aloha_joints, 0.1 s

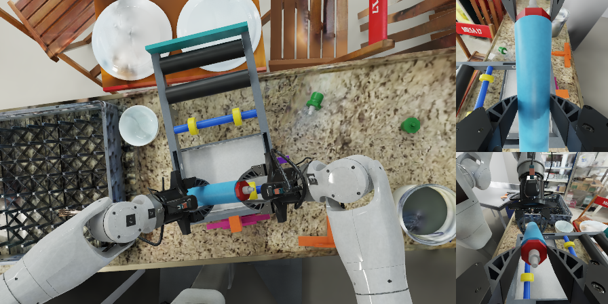R joints -122 47 106 -86 98 -16 82, 387 -153 308, -17 82 -54, 98 20 -1, 44. L joints 120 66 -130 -113 -115 21 -25, 366 -53 241, 12 -58 -80, -98 -21 0, 52. Camera 476 -204 1101, 0 12 -99, 1 -99 -12
[2.102, 1.153, -2.265, -1.975, -2.014, 0.359, -0.431, 0.58, -2.132, 0.820, 1.849, -1.502, 1.709, -0.272, 1.426, 0.49]

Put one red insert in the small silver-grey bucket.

[2.102, 1.153, -2.264, -1.975, -2.015, 0.360, -0.432, 0.12, -2.131, 0.818, 1.849, -1.488, 1.711, -0.270, 1.441, 0.00]
